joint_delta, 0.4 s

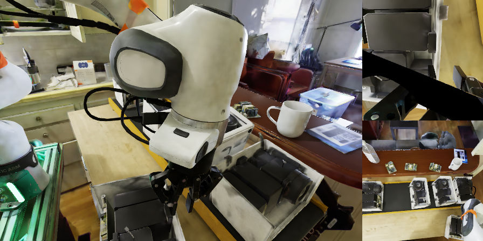R joints -32 9 -9 -118 -3 123 54, 413 -368 155, -11 1 -99, 99 -6 -11, 31. Camera 313 -607 496, 32 81 -49, 94 -35 3

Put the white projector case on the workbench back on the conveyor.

R498505500506487488505499
